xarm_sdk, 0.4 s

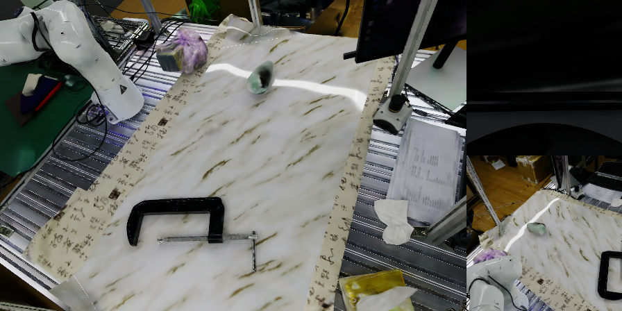R 229 480 -16, 36 -6 -93, 13 99 -1, 56. Camera -424 -864 772, 40 39 -83, 44 -88 -20
arm.set_servo_cartesian([229.5, 479.6, -16.2, -179.3, 21.6, 172.9])
arm.set_gripper_position(580)

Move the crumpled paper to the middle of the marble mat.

arm.set_servo_cartesian([216.3, 476.6, -24.2, -179.7, 22.1, 172.1])
arm.set_gripper_position(578)
